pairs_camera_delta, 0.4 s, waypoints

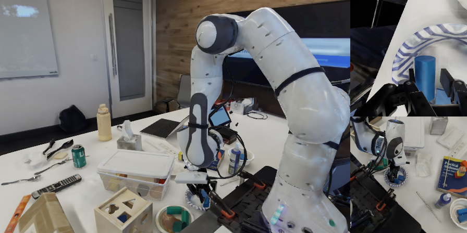R 138 368 860, 29 94 17, -85 17 51, 39. Camera 667, 4 -94 -35

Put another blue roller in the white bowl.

position x=-1 y=+1 z=+0 rotation rx=+0.0 ry=-0.1 rz=+0.1 grip=-4
